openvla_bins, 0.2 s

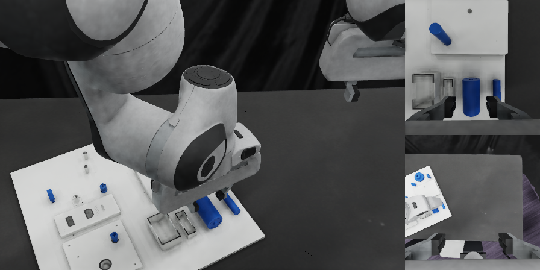R 258 -61 621, -2 69 72, 100 -4 6, 78. L 9 119 805, 0 71 70, 87 -34 35, 45. Camera 706, 0 -71 -70

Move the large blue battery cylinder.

128 128 128 128 128 128 255 128 128 128 128 128 128 145
